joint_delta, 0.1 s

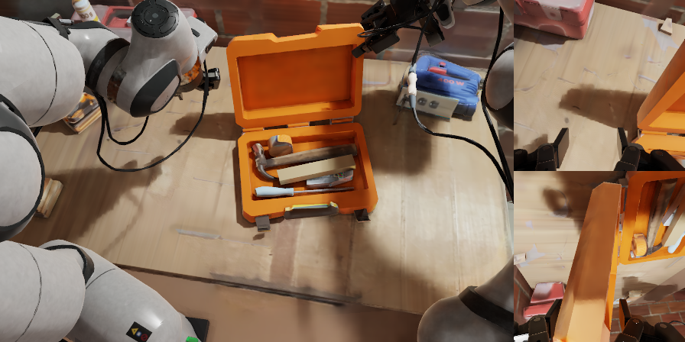R joints -11 41 17 -77 40 101 75, 675 -65 225, -20 75 -63, -98 -15 13, 64. L joints -22 -14 24 -151 33 159 -43, 512 289 208, 40 12 -91, 28 -96 0, 56. Camera -107 -6 915, 51 14 -85, 15 -99 -8

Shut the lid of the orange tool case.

R458369519311531551329501 L508418525443500467564506
